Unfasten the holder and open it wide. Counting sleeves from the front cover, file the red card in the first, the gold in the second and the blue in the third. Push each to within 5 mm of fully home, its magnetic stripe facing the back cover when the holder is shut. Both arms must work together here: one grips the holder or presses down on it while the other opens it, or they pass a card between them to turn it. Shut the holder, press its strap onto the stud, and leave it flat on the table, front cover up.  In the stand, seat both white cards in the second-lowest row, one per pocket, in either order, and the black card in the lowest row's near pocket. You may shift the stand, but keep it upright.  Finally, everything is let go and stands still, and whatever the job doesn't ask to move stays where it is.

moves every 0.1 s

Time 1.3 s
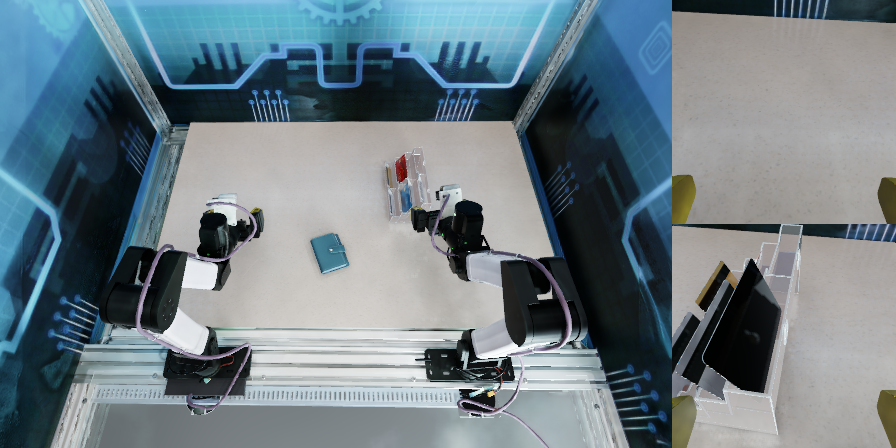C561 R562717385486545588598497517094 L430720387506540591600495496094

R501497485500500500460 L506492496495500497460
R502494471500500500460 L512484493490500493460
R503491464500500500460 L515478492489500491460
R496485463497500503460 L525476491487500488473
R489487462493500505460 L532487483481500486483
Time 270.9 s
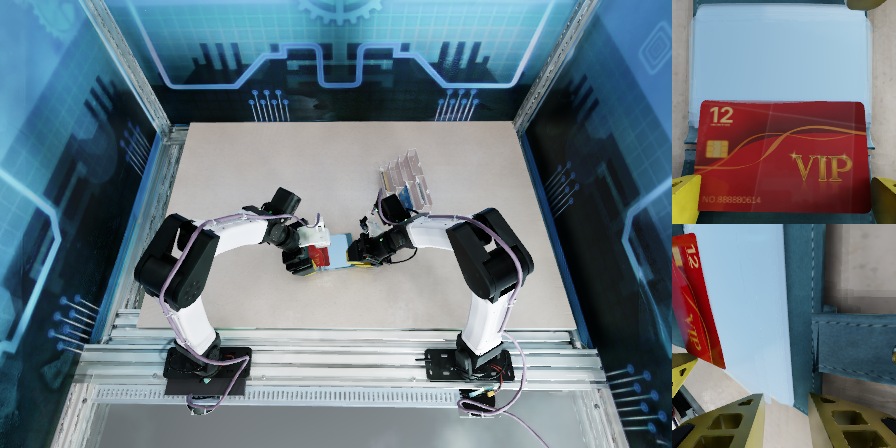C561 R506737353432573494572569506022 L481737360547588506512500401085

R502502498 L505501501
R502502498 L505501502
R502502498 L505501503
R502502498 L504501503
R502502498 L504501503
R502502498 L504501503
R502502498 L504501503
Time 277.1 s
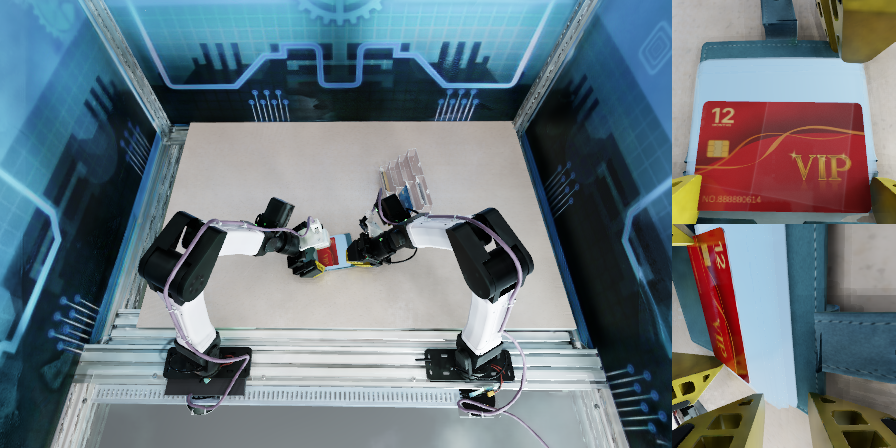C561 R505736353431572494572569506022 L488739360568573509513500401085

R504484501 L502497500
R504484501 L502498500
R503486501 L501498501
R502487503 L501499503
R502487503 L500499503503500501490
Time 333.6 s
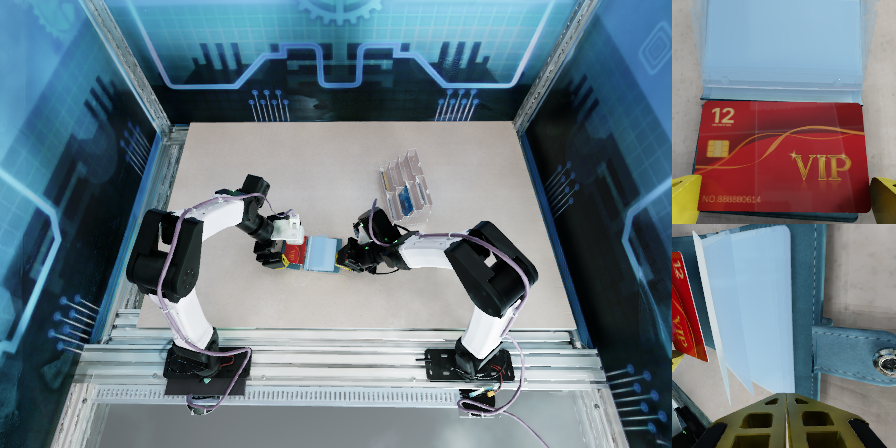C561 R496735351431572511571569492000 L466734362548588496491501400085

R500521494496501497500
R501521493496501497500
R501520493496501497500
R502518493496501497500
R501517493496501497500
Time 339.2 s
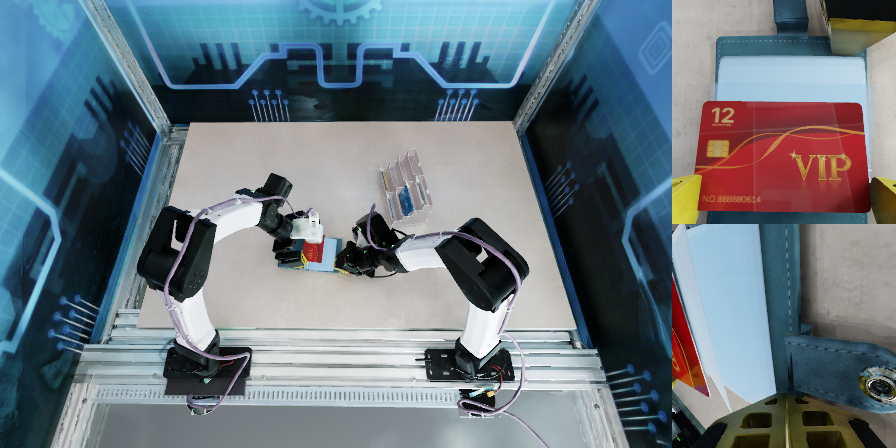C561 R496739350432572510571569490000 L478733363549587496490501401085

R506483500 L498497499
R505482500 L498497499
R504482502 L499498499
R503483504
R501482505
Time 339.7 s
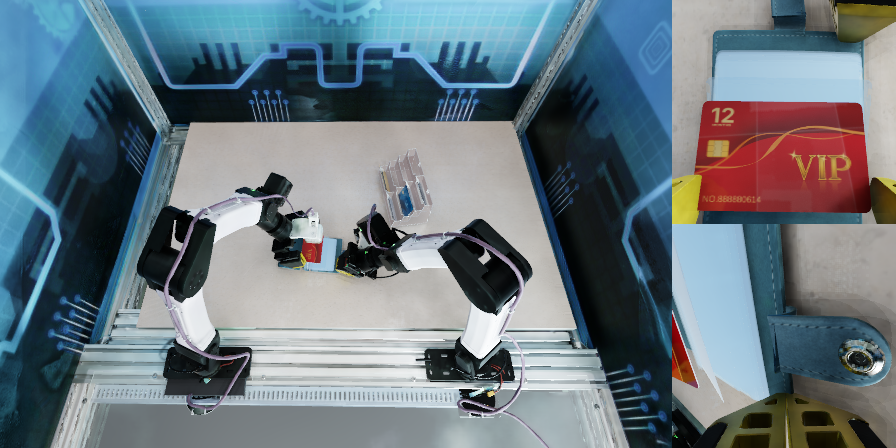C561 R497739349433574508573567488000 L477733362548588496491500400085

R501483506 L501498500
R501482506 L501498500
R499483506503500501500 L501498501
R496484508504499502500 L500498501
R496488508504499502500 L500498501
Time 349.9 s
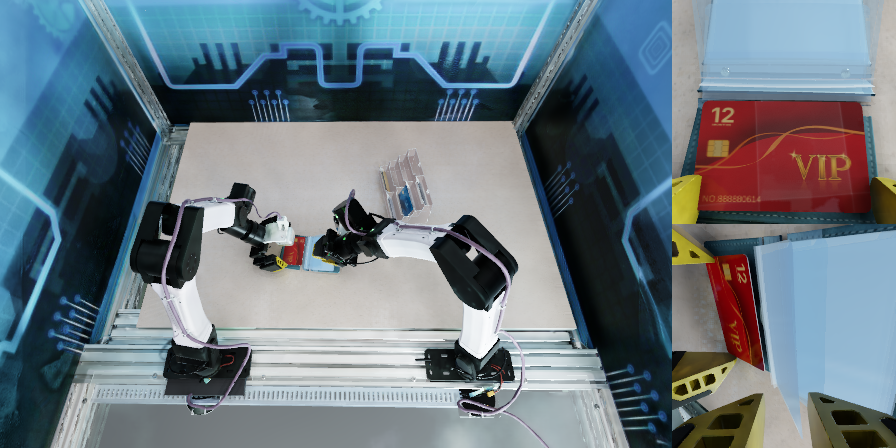C561 R485731354434575508574566489022 L465739363564576495490501400085

R504504503 L498504499
R503504505 L498504499
R503504506 L498504499
R502504505 L498504499
R502507504 L498504499
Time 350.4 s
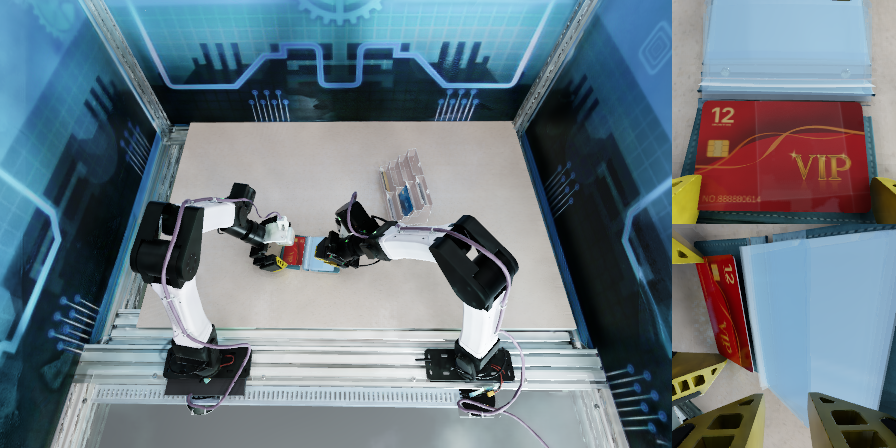C561 R486732354434575509574567490022 L465739363564576495490501400085

R502509504 L498504499
R502508504 L497504499
R502508503 L497504499
R502507503 L498504499
R502508502 L498504499
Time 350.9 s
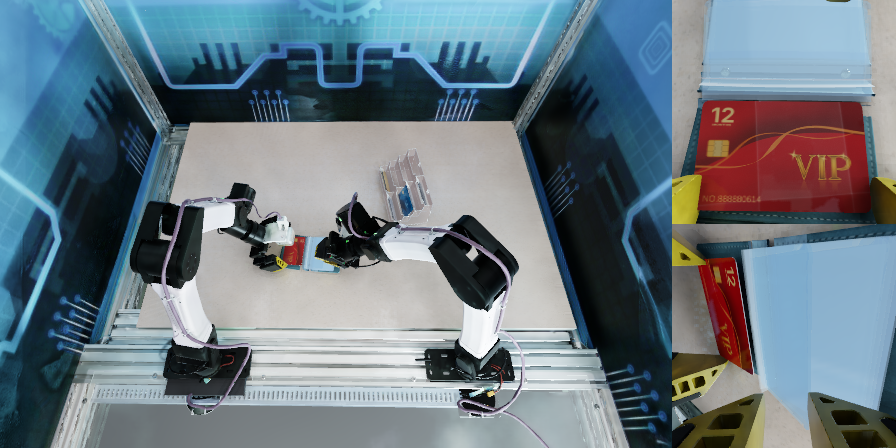C561 R486733354433574510573567491022 L465739363564576495490501400085

R502508502 L498504499
R502508502 L498504499
R502508502 L498504499
R501508500 L498504499
R501507498 L498504499
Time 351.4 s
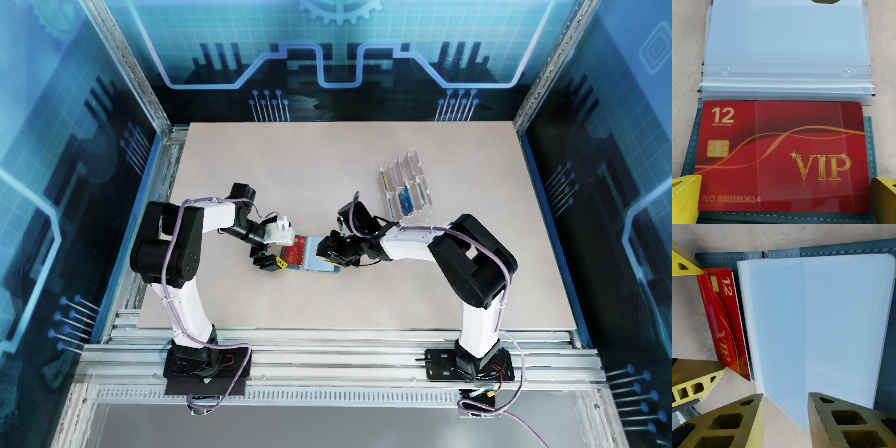C561 R486734355433574510573568490022 L465739363564576495490501400085

R500505497 L498504499
R500502498 L498504498
L498504499
L498504499
L497504499
L497504499
L498504499
R498501500 L498504499
R496501500 L498504499
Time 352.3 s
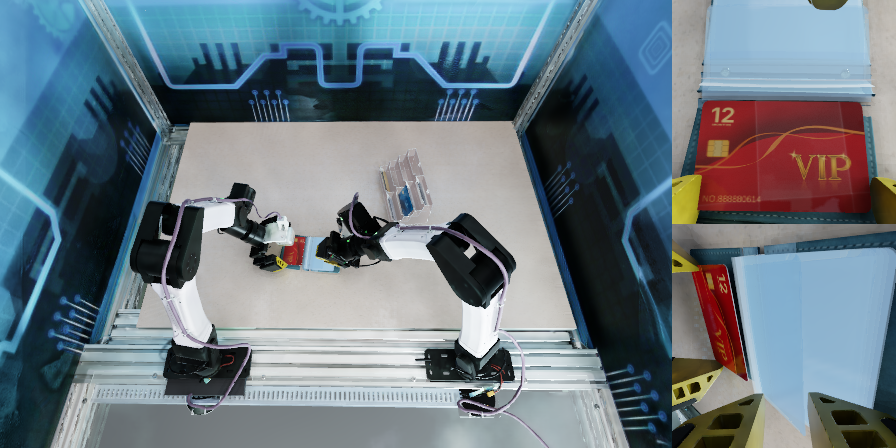C561 R486734355433573510573568490022 L465739363564576495490501400085

R493501500 L498504499
R491501501 L498504499
R493501502 L498504499
R494501502 L497504499
R494498501 L497504499
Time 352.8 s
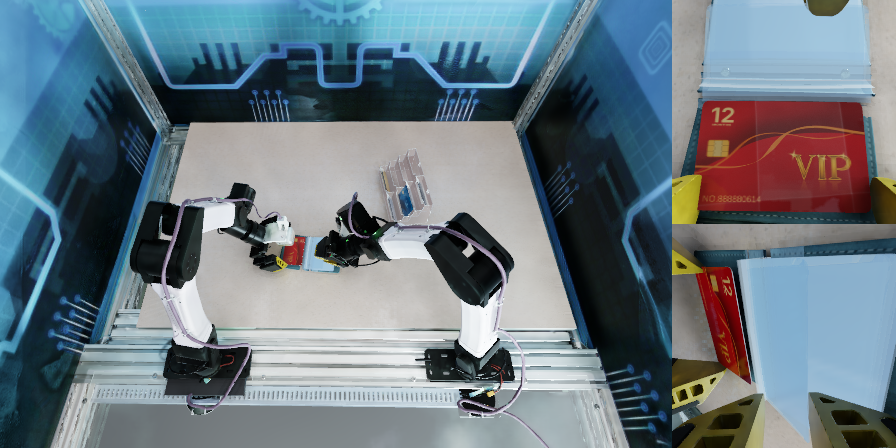C561 R485734355432573509572569490022 L465739363564576495490501400085

R492495501 L497504499
R490491501 L498504499
R489488501499501498500 L498504499
R488486502 L498504499
R488484503 L498504499
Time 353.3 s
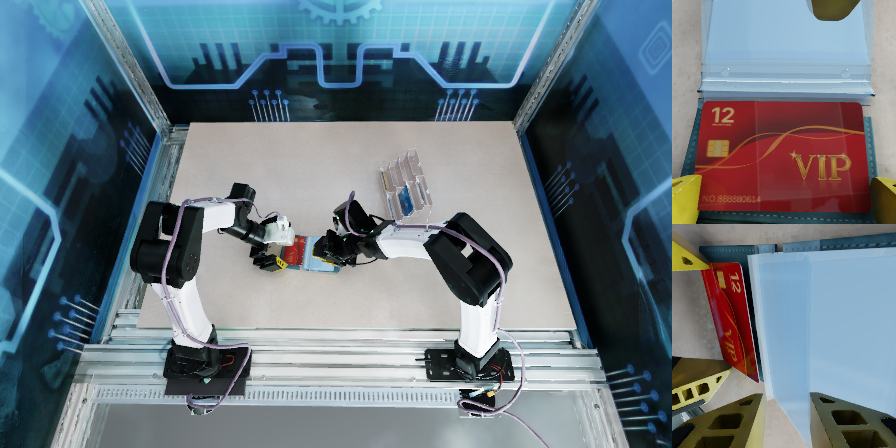C561 R484733355432573508572568490022 L465739363564576495490501400085

R490487503 L497504499
R492490502 L497504499
R494491502 L497504499
R494491503 L498504499
R493491503 L498504499
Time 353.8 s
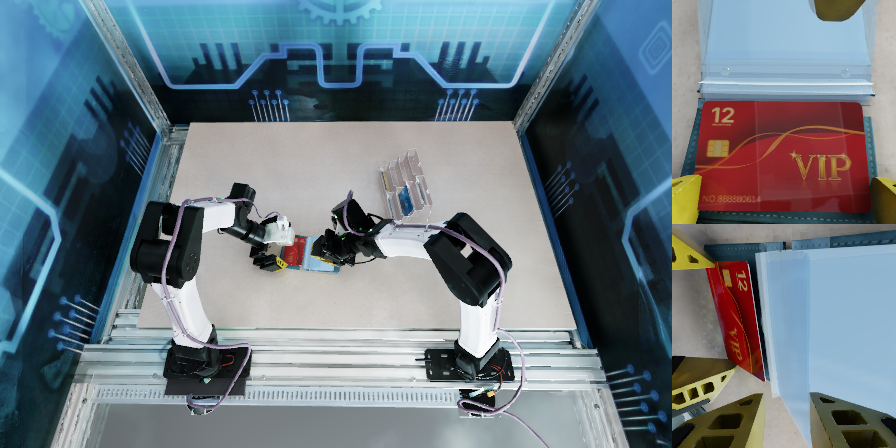C561 R483732355433574508573568490022 L465739363564576495490501400085

R493490503 L498504499
R494491503 L497504499
R497494502 L497504499
R500497501 L498504499
R500498501 L498504499
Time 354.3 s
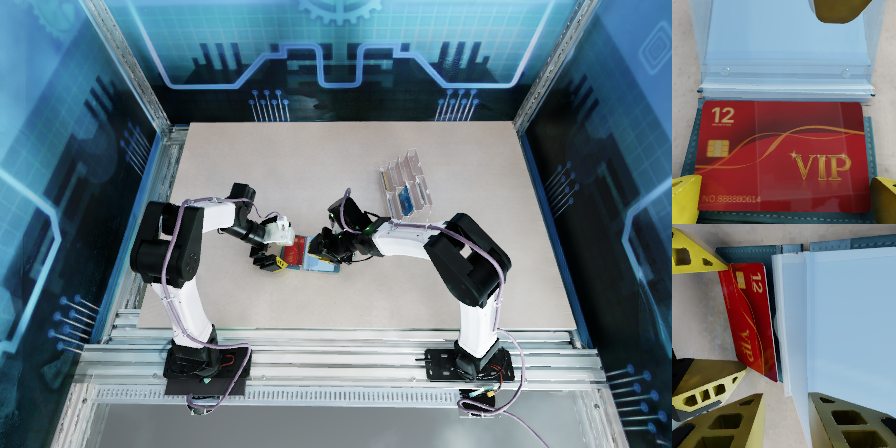C561 R481731356433574508573567489022 L465739363564576495490501400085

R499497501 L498504499
R499497501 L497504499
R499497501 L497504499
R499497500 L498504499
R499497500 L498504499
R499498500 L498504499
R499498500 L497504499
R499498501 L497504499
R499498501 L497504499
R499498501 L498504499
R499498501 L498504499
R500498501 L498504499
R500498501 L497504499
R500498501 L497504499
R500498501 L497504499
R500498501 L498504499
L498504499
R500498501500500500484 L498504499
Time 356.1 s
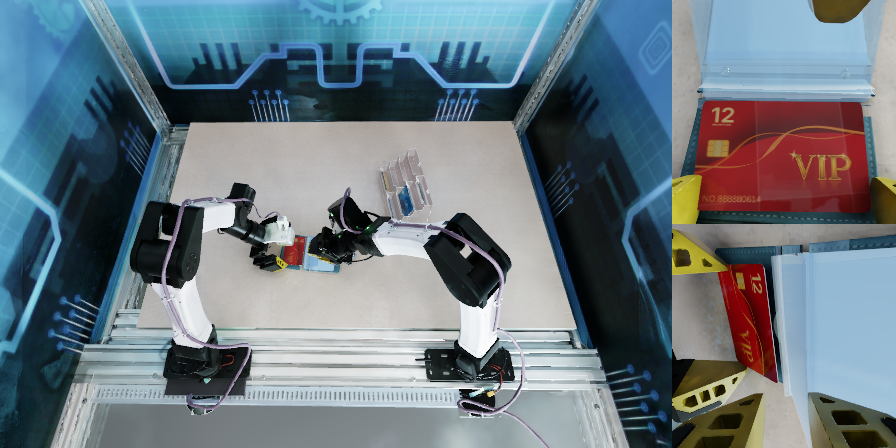C561 R481731356434574509573567489018 L465739363564576495490501400085

R500498501500500500484 L497504499
R500498501500500500492 L497504499
L497504499
L498504499
L498504499
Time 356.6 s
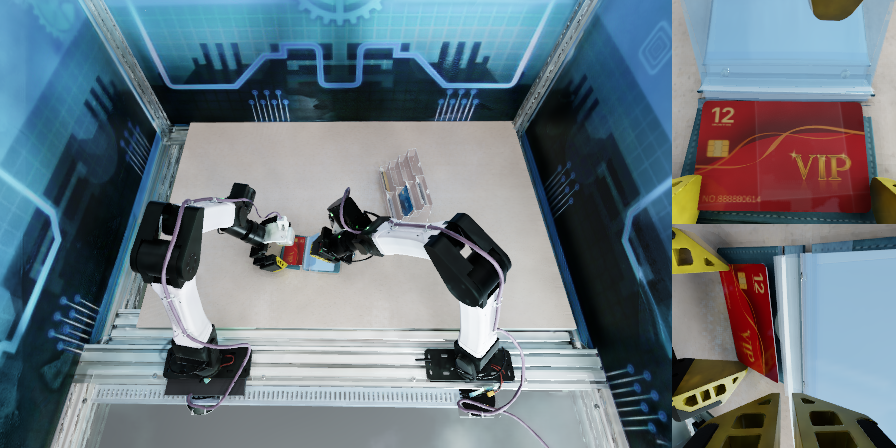C561 R481731356434574509573567490006 L465739363564576495490501400085

R500499500500501500506 L497504499
L497504499
L497504499
L498504499
L498504499
L498504499
L497504499
L497504499
L497504499
L498504499
L498504499
L497504499
R501499500 L497504499
R503497500 L497504499
R504495500 L498504499
R506495501 L498504499
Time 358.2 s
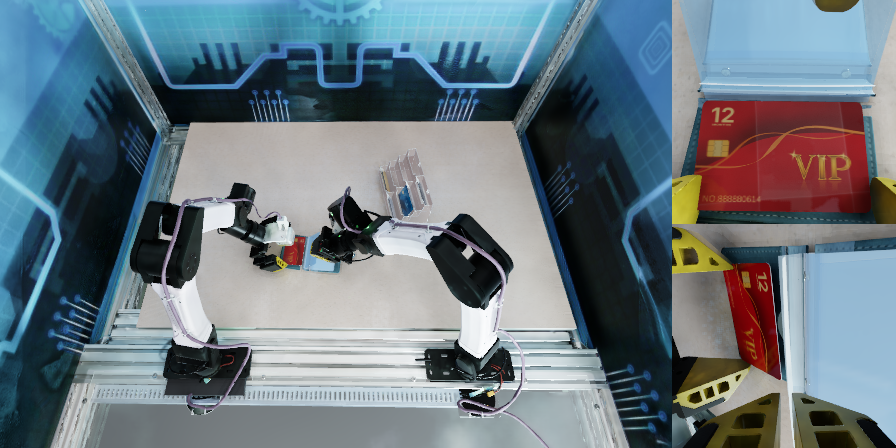C561 R482729356434574509574567490006 L465739363565576495490501400085

R507496501 L497504499
R508497500 L497504499499500503490
R508497499 L497505499499500503490
R510497499 L496505499499500504490
R511499499 L496505499500500504490
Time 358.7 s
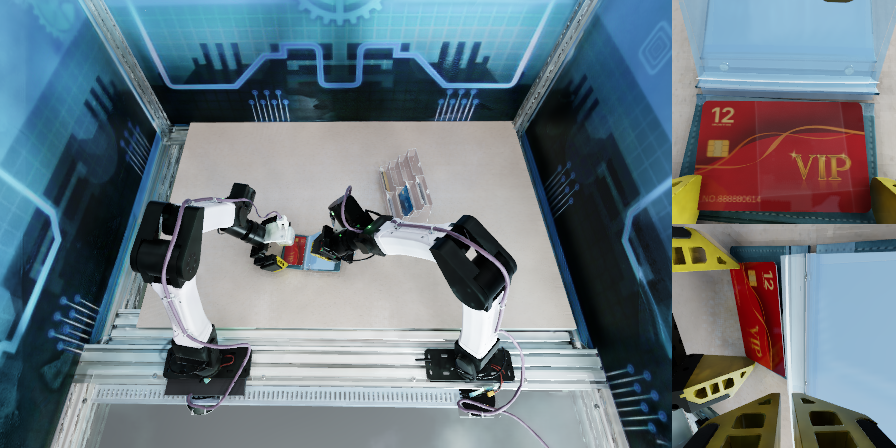C561 R482728355434574510573567490005 L465738363566575494490501400085

R512501499 L495505499500500504490
R513503499 L495505500500499505490
R514504499 L495505500500499505490
R513504500 L495505500500499505490
R512506500 L495505500500499505490
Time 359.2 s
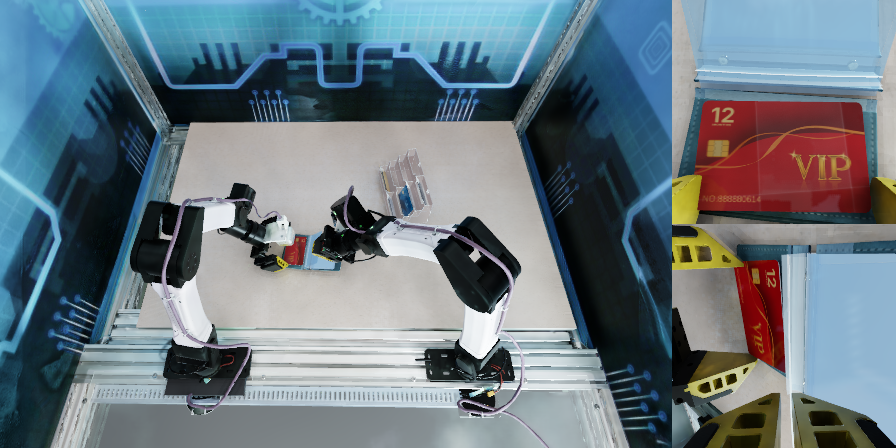C561 R483727355433573510573568490005 L465738363567574494490501400085

R512507500 L495505500500499505490
R512507500 L495505500500499505490
R512507500 L495505500500499505490
R512507500 L495505500500499505490
R511507500 L495505500500499505490
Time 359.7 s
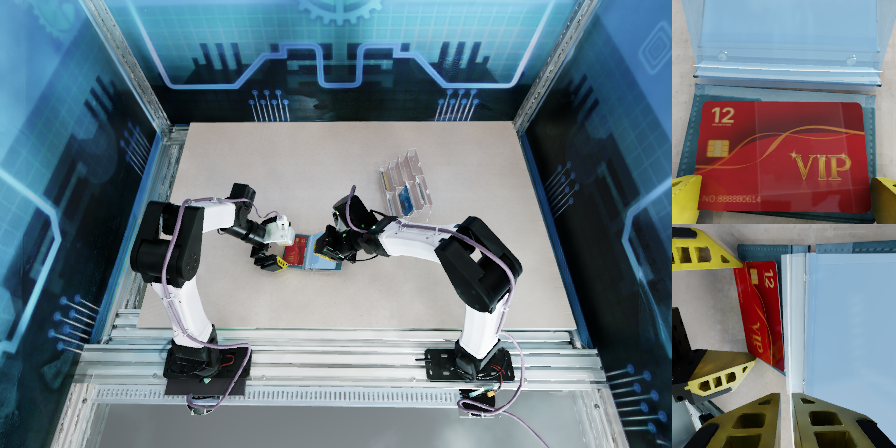C561 R484727355432573510572569490005 L465738363566575494490501400085

R509507499 L495505500500500505490
R506505499 L496504499500500504490
R505506498 L495504499500500504490
R504505498 L495504499500500504490
R504505498 L495504499500500504490
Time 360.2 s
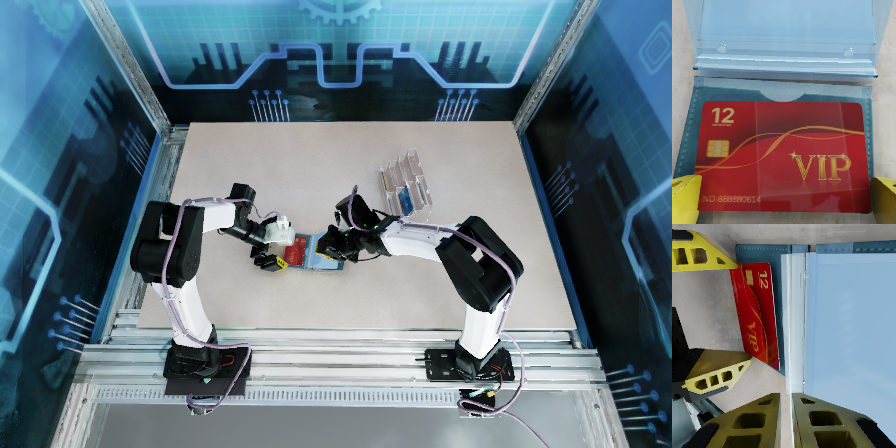C561 R485727355432573509572569491005 L465739363566575495490501400085

R503504498 L496504499500500504490
R503504498 L496504499500500504490
R503503498 L496504499499500504490
R502503498 L496504499500500504490
R501505499 L496504499500500504490
R499506500 L496504499500500504490
R498508501 L496504499499500504490
R497510502 L496504499499500504490
R497510501 L498497500500500504490
R498511501 L500490500500500504490
R498511501 L500490500500500504490
R498511501 L500491500499500504490
R498511501 L491490501499499501490
R497511501 L482489501499499499490
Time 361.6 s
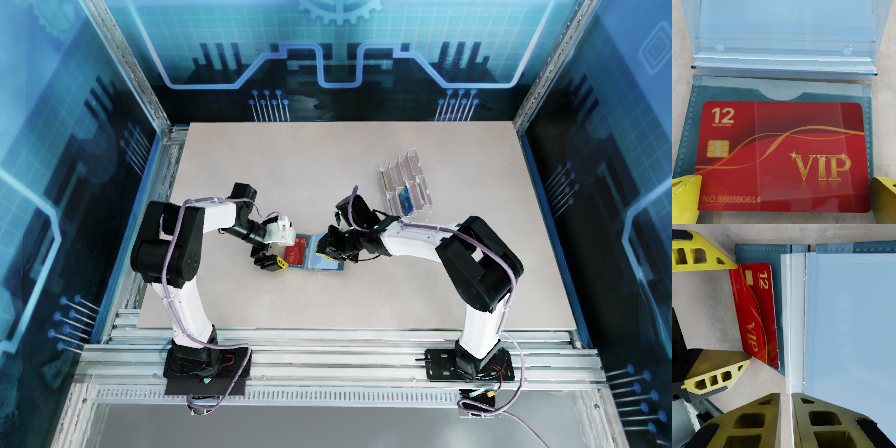C561 R485728355432573509572568491005 L465739363565576494490501401085

R498510501 L483489501
R497508501 L480488502499500497490
R495501501 L484486502500501495490
R495500501 L485486503500501494490
R495500501 L491486504500500494490
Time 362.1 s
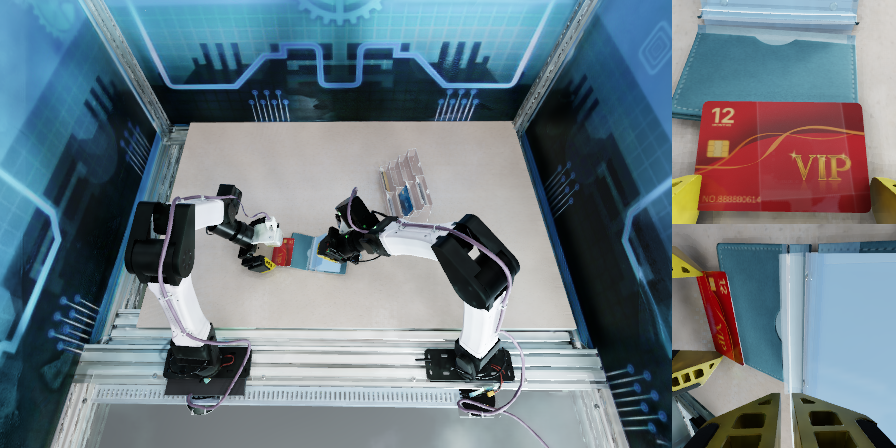C561 R486730355434574508574567489005 L456739363564577494491500400085

R495499501 L494486505500501494490
R496498501 L495485505500500494490
R496498501 L494485506500500493490
R496498501 L494485506500499493490
R497498501 L494484506500500493490
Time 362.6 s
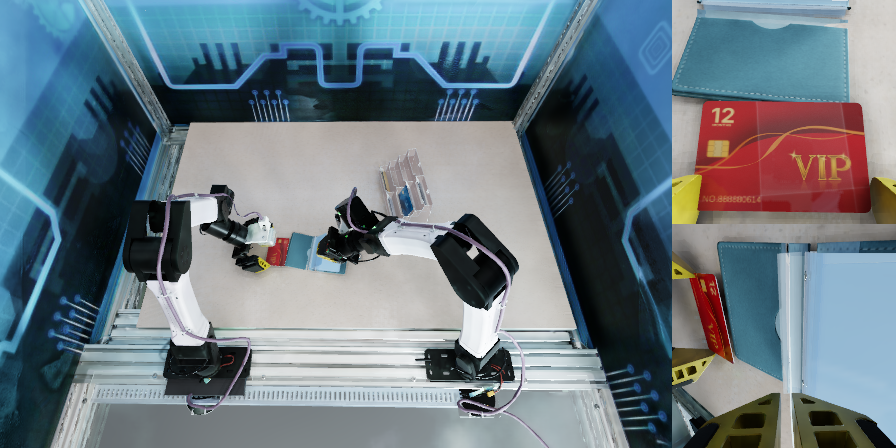C561 R485731356434574508574567489005 L453739363565576493490500401085

R498498502 L495484506500499493490
R498497502 L497484506500499493490
R498497501 L500484505500499494490
R498498501 L503484505500499494490
R499497501 L504484506500499494490
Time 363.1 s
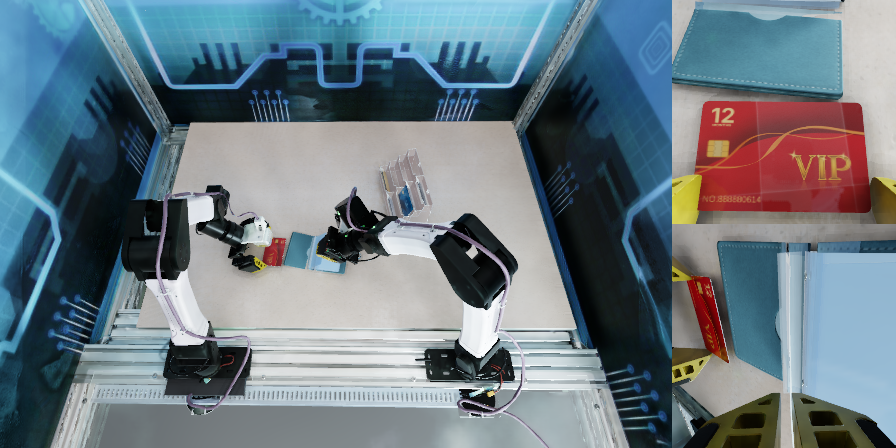C561 R485731356434574508573567489005 L451739363565575493489500401085

R499498501 L504484506500499494490
R499498501 L504484506500499494490
R499498501 L504485506500498494490
R499498501 L505488503500498494490
R499498501 L505491501500499495490
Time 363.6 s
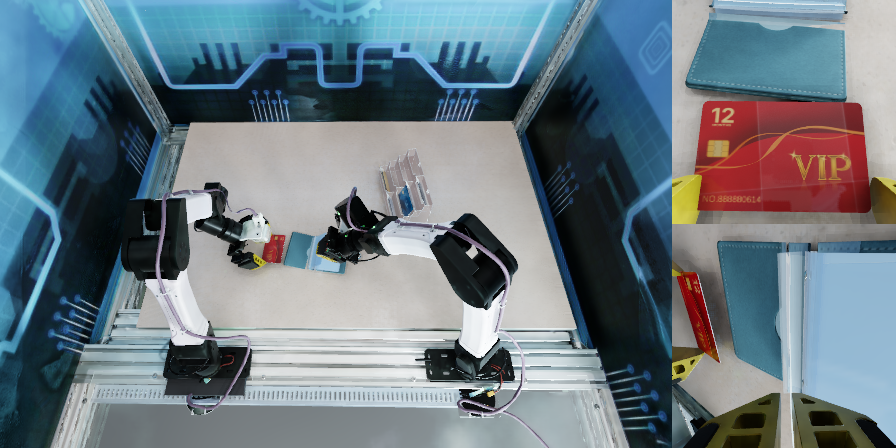C561 R485731356434574509573567489005 L451737364567574493490500401085

R499498501 L504493501500499496490
R499498501 L502495502
R499498501 L501496502
R499498501 L500498502
R499498501
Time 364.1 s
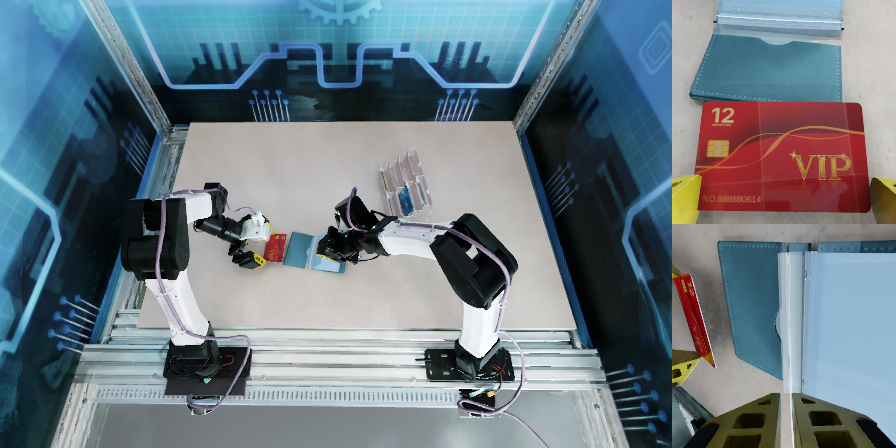C561 R485730356434574509573567489005 L452736364570571493490500400085

R500498501
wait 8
R499499500500500500514
R499499500500500500506
hold
hold
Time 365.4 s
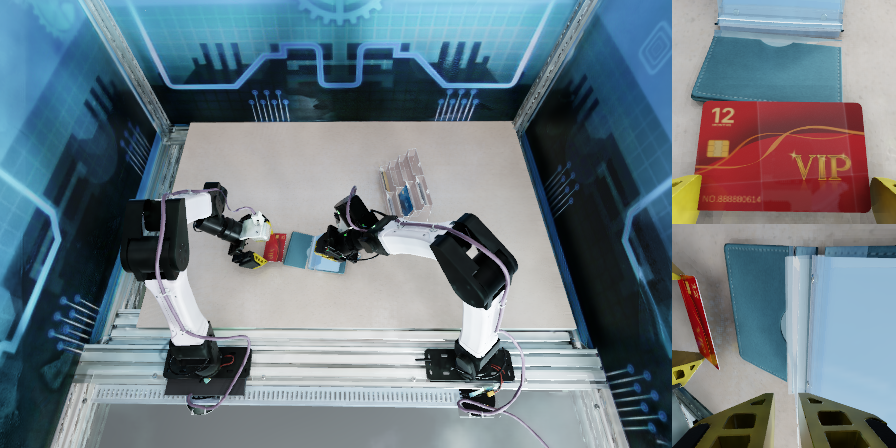C561 R485730356433574509573567489012 L452735364570571493490500400085

R501501499
R501501498
R501501498
R500501499499501496500
R500500500498502492500
R499499499498502488500
R499503496496502485500
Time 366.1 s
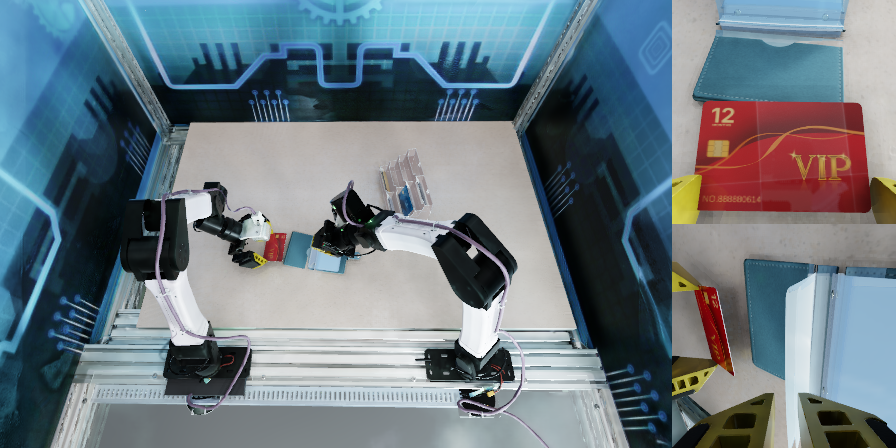C561 R483726359436575513575566490012 L452735364570571494490501400085

R502510491494502483500
R506515489492502481500
R509517488491502480500
R509516488492501479500
R509516488492501479500
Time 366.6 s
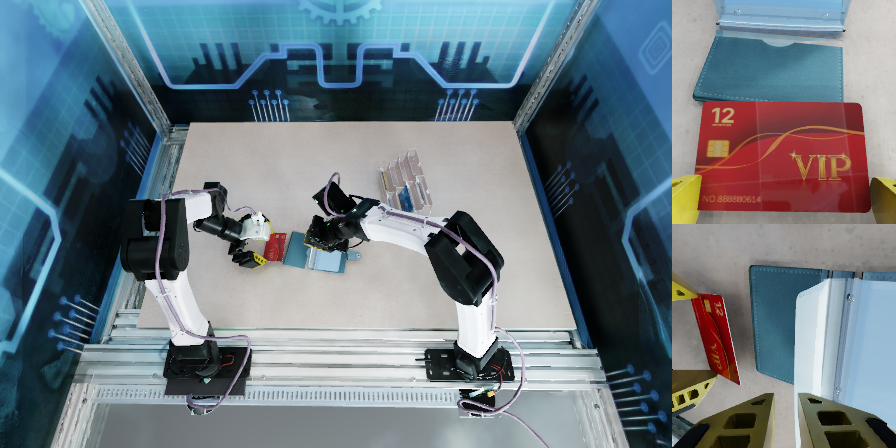C561 R479724360448584512584554488011 L452735364570571494490501400085

R509515488492501479500
R510515487492501479500
R511515487492501479500
R512516486492501478500
R512515486492501478500
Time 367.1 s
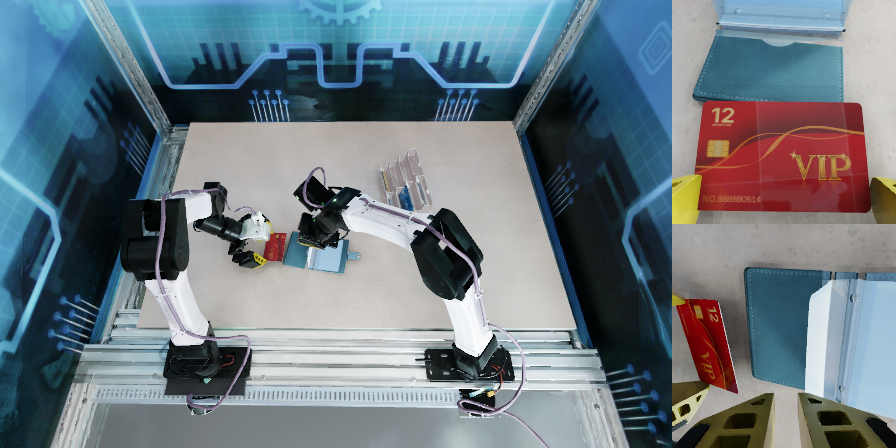C561 R477724361462592510591539486011 L452735364570571494490501400085

R513515486492501478500
R514515486492501477500
R515515486492501477500
R515515485492501477500
R516515484492501477500
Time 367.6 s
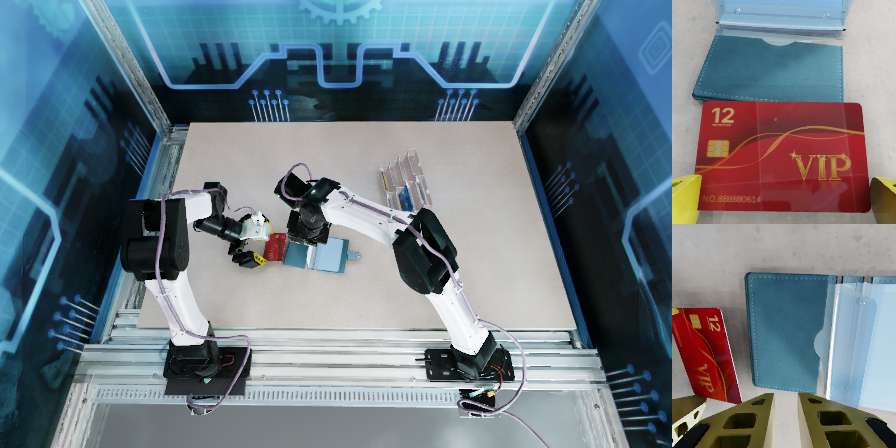C561 R473724362476597508596525485011 L452735364570572494490501400085

R517514484491501476500
R519514484492501479500
R522514483493501483500
R525514482493501485500
R521512485494501488500
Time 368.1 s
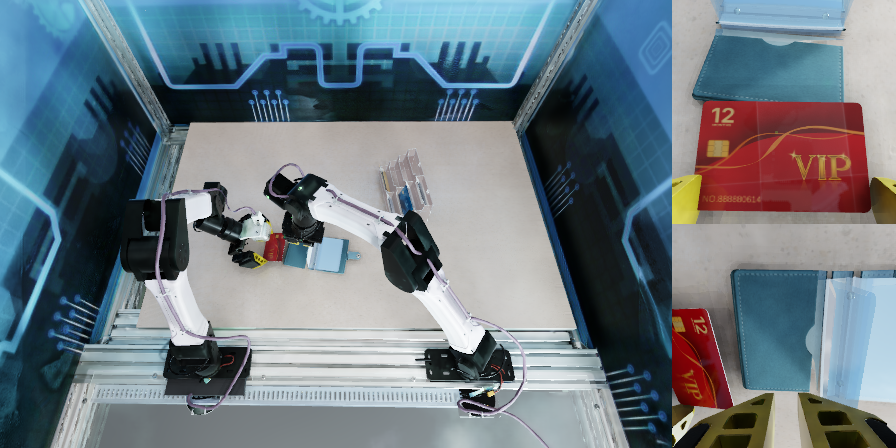C561 R473725361487599505598514484011 L452735364570572494490501400085

R518512486495501489500
R516511487495500490500
R514511488495500492500
R510509491496500494500
R507506494497500496500
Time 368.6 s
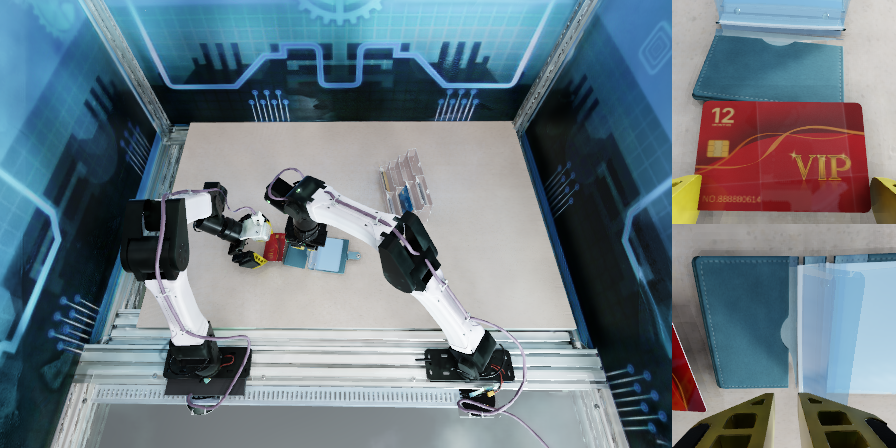C561 R477727359494600502598507483011 L452735364570572494490501400085

R505504496
R502502498
hold
hold
hold
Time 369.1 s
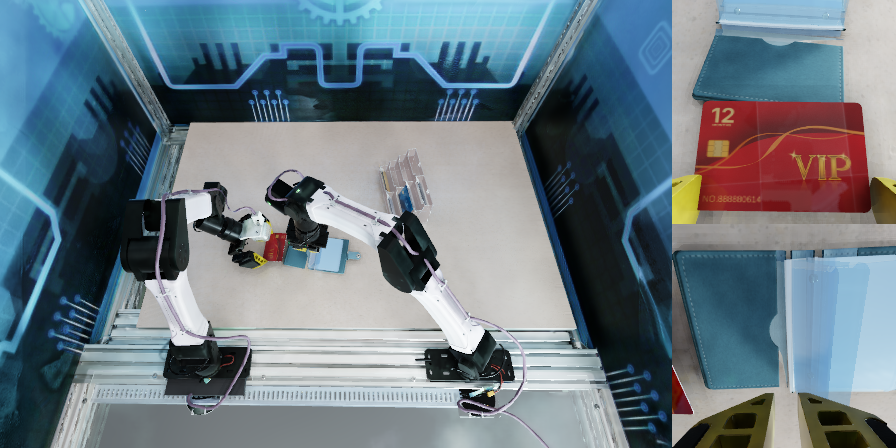C561 R478727358496600500598504483011 L452735364570572494490501400085

hold
hold
hold
hold
hold
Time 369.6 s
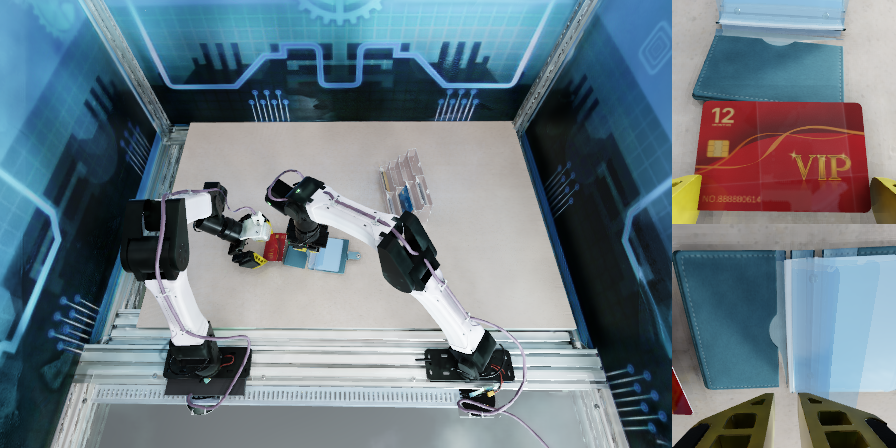C561 R478728358496600500598504483011 L452735364570572494490501400085

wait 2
R500495501
R502490501
R503485501
R504481502
R503483502
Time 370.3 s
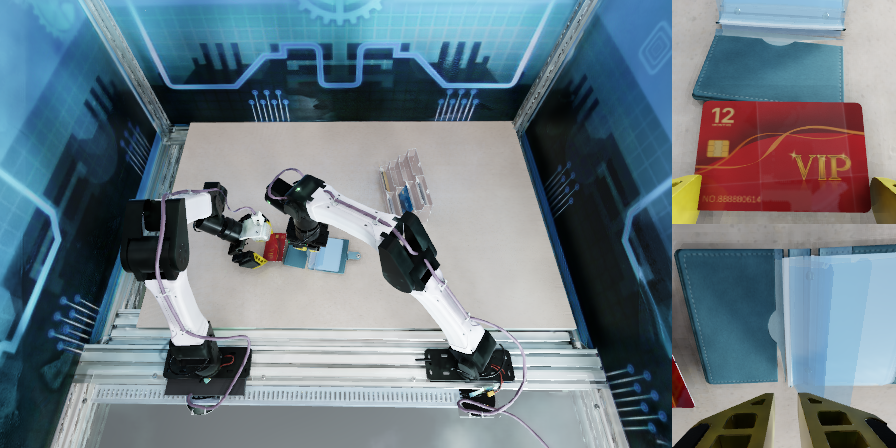C561 R478726358496600500599504483011 L452735364570572494490501400085

R503487502
R503490502
R502490503
R502490503
R501491503
